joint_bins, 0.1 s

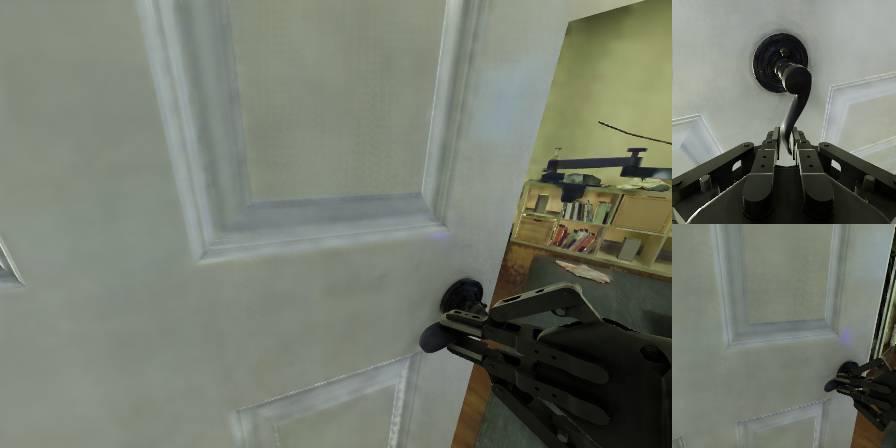R joints -155 -49 134 -248 -120 109, 492 238 147, 96 -11 -25, -23 21 -95, 12. Camera 476 447 317, 62 -71 -32, -75 -66 0

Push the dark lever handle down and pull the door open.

128 129 128 127 129 128 79
